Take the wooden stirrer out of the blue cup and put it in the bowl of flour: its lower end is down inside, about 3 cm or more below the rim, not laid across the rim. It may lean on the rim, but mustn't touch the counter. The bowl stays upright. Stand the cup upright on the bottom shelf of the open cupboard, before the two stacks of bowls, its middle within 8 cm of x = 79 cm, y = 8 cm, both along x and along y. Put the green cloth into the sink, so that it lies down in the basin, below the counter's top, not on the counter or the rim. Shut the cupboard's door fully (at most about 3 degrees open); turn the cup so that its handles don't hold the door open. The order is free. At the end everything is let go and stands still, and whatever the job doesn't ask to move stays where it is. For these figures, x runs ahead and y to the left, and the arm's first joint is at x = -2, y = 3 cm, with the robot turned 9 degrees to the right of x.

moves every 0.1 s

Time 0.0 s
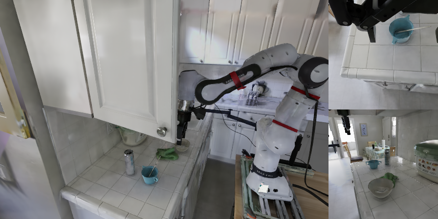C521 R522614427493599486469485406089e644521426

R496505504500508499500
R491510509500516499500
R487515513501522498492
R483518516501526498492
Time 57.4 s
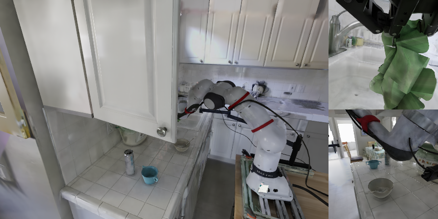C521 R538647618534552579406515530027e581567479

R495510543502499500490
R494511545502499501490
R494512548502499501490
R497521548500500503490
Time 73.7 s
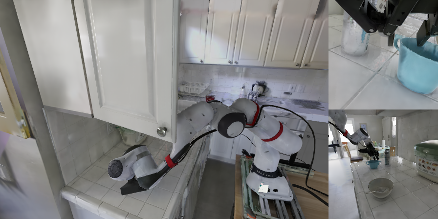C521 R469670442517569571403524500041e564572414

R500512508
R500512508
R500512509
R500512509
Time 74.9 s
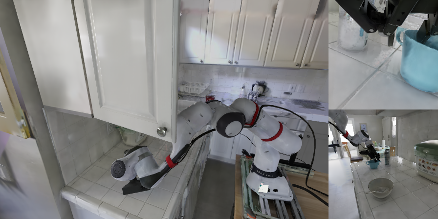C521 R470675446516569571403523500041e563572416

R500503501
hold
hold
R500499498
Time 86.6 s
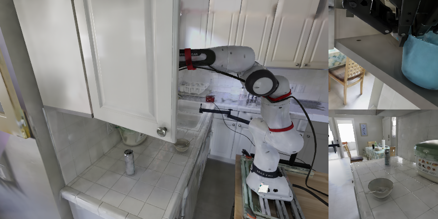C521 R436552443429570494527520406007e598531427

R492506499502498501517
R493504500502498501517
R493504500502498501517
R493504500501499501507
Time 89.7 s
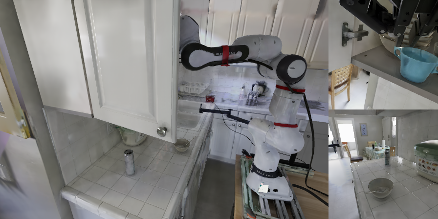C521 R464535437424565508505517402017e628522436

R548507484494509504500
R549506484494510504492
R551506485495511504492
R555506484495513504494
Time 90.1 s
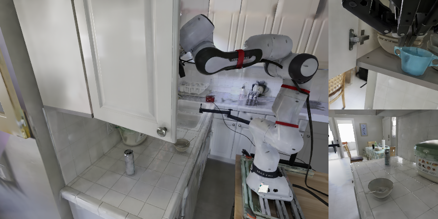C521 R473533432423563512495513401008e638521438

R547508487496510503500
R550508487496511502500
R551508488496512503500
R555508486496514503500
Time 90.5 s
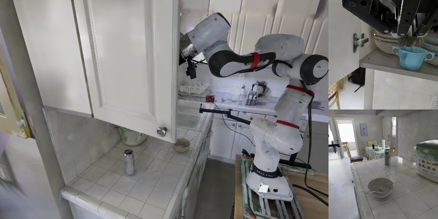C521 R485532426422560519482507402009e649522437

R546509490497511502500
R546509487498511503491
R545510485498511503491
R547511481498512504494
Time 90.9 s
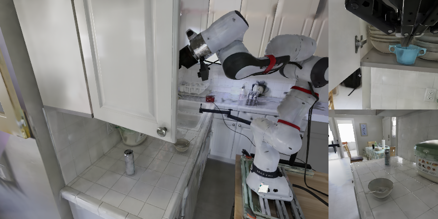C521 R496531419423559525472503404000e657523435

R547512476499512504500
R546512474500512505500e535511487
R544512473501512505500e532511486
R539513472502511505500
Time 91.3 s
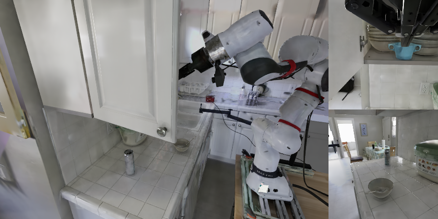C521 R507532408424557532462500408000e664525431

R535514471502510505500
R531514470503509505500
R523512481503507505500
R522511480503507505500
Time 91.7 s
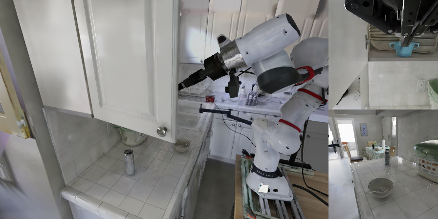C521 R514535396424554537456500410000e667527427

R522510478503507505500
R525511472503508505500
R520507478503507505500
R519505476503507505500
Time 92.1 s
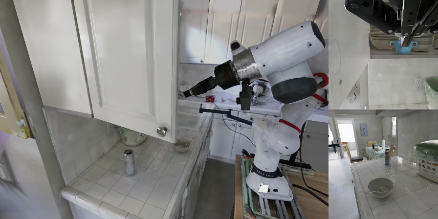C521 R520539386425551542451500413000e668527424

R518503474503507505500
R519504469503507506500
R514503474503506505500
R511503472503506505500
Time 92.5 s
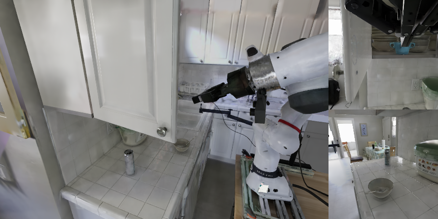C521 R525540376426548546447500415000e667527420

R509503469503506505500
R509503463503507505500e481497478
R501503458502506504500e472495475
R493501456502505504500
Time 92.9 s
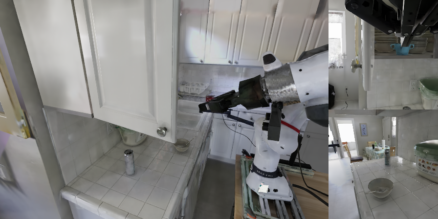C521 R528542364427544551443501418000e662527414

R486499458501504503500
R479498458500503502500
R475497458
R475500460500501501500
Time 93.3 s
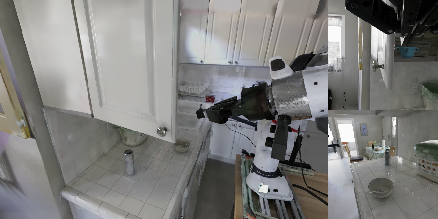C521 R523542352427541555441502419000e648525408

R479498469498500500500
R485498478496500500500
R484494483496500500500
R486497485
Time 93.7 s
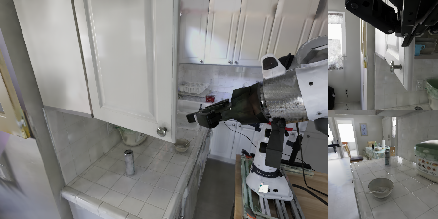C521 R516542347428545553440499420000e633525407

R480499480501502502500
R486503480504501502500
R479503493507503503500
R474504505508504504500
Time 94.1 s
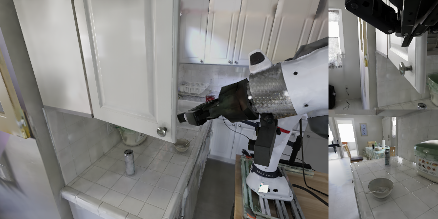C521 R511541345430548553439497421000e634527400

R473504510507504503500
R474503520506504502500
R476503526505503502500
R485503518505501501500
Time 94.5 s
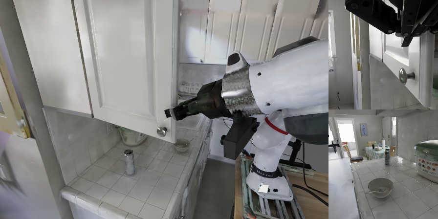C521 R502541353433545558434498425000e632529398

R495504524505499501500
R503506527504498501500
R506511522504497500500e502485538
R506519514502497498500e500489529
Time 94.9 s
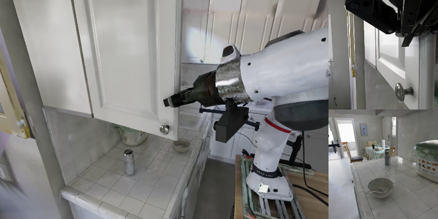C521 R502537361432544559433498425000e633526404

R507522513503497499500
R508517513503498501500
R513513522504497502500
R514509529503497503500
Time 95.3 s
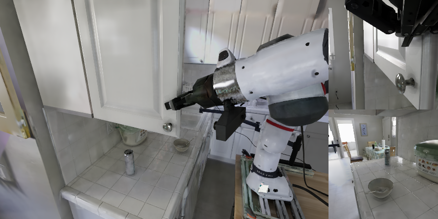C521 R503541365433547557435499424000e634524409

R518505540504497503500
R500500500500500500500
R500500500
R499499499
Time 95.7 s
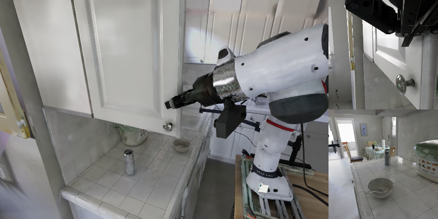C521 R503540366433548557434498425000e634524409

hold
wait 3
R507501509502502501500
R513502517503504501500
R519503526504505502500
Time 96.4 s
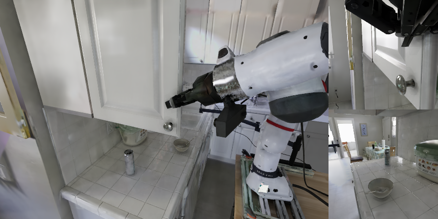C521 R504540367434548558433498425000e636524409

R524504533505506502500
R525504540506504503500
R525503545506502504500
R523502550505500504500
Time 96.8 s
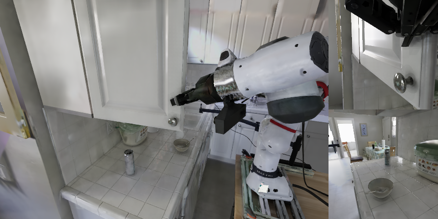C521 R508541376436546562430500428000e645525409

R522502554504499504500
R519502545503499503500
R517502547502498503500
R515503548501497502500
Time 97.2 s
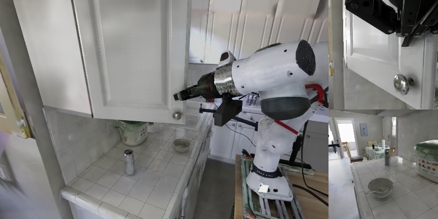C521 R511541388435543563430501428000e655526409

R513504546500496501500
R511504549500496501500
R509504550500495501500
R508504547500495501500
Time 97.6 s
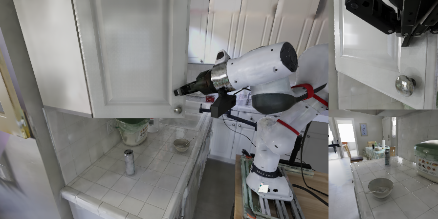C521 R512541402433542562432501427000e664528412

R506504548500494500500
R504504549500493500500
R503504546499493501500
R499504546499493501500
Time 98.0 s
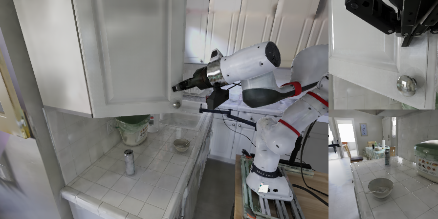C521 R511541416431542559435501424000e668529415

R497504546500493501500
R496504542500494501500
R493504542500494501500
R490503541500493501500
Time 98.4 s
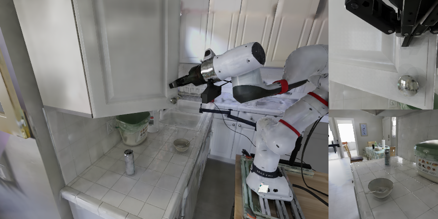C521 R508541429429542556438501421000e670529417

R490503538500493501500
R486503539500493500500
R482504540500493500500
R480504537500494500500
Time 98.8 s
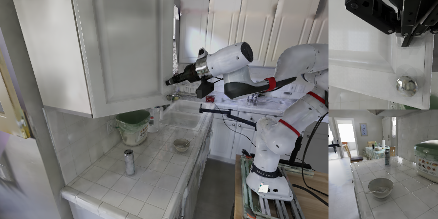C521 R503541442426542553442501418000e668528420

R476504537499494501500
R473503536499493501500
R473502532499493501500
R469500532500494501500
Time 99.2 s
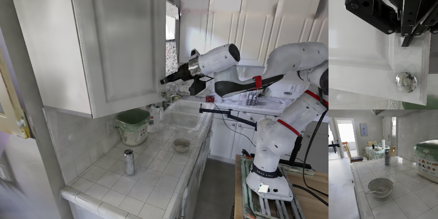C521 R498542452424542550445501416000e663526422

R466498531500494501500
R466497529500494501500
R462497528500494501500
R459497528500494501500
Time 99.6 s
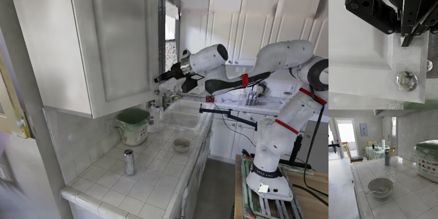C521 R489542463422542547449501414000e654523425

R462497524500494501500
R460497522499494501500
R461497519499494501500
R464496516499494501500
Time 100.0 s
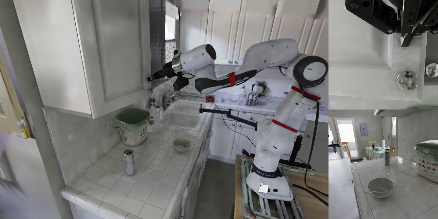C521 R479542471421542544452502412000e644521429

R467496512499495501500
R471496508499496502500
R475495504499496502500
R479495501498496502500
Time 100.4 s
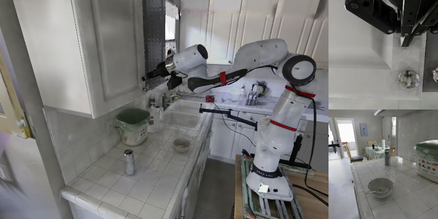C521 R472543475420542543453502412000e636521432

R483495500498496502500
R485495499499497502500
R486495499499497502500
R487495498499497502500
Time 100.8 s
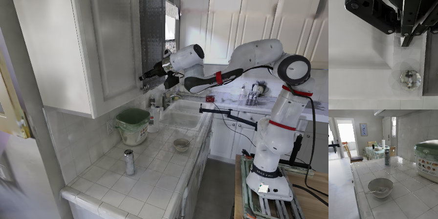C521 R468543477420543543454502411000e632521433

R487495499499497502500
R490495498499498502500
R492495497498498502500
R495495496498498502500
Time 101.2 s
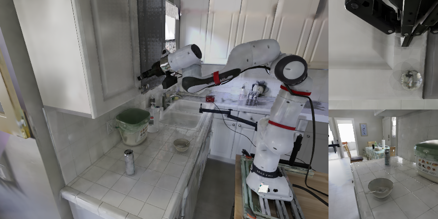C521 R466542477420542542454502411000e630521433

R497495496498498502500
R498496496499498502500
R498496495499498501500
R498497496
